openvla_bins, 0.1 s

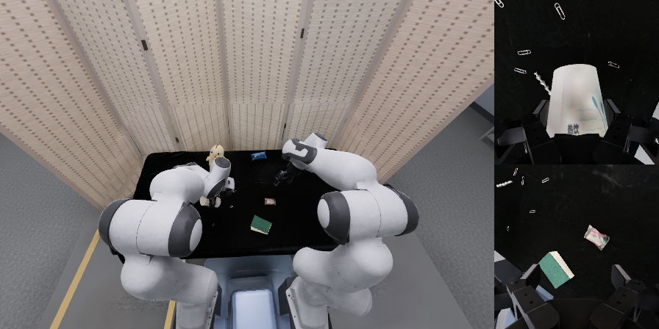R 187 99 1074, -41 67 62, 81 -5 59, 85. L -194 192 1080, -28 61 74, 7 78 -62, 66. Camera 1109, 1 -63 -78

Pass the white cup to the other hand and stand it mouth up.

134 128 129 133 136 117 254 119 133 129 127 117 136 198
